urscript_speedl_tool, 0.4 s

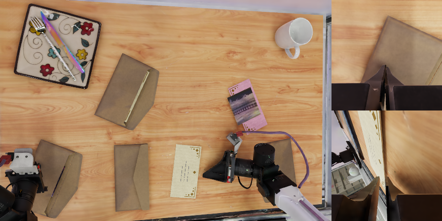R 297 835 -232, -86 51 7, 50 86 -8, 11. L -231 828 -184, 1 80 60, 100 -2 0, 0. Camera 857, 18 98 -3, 98 -18 0

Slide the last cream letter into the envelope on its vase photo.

speedl(in_tool([0.000, -0.001, 0.001, 0.00, 0.00, 0.00]), a=5) # right
rq_move(220) # right
speedl(in_tool([0.000, -0.001, 0.000, 0.00, 0.00, 0.00]), a=5) # left
rq_move(255) # left
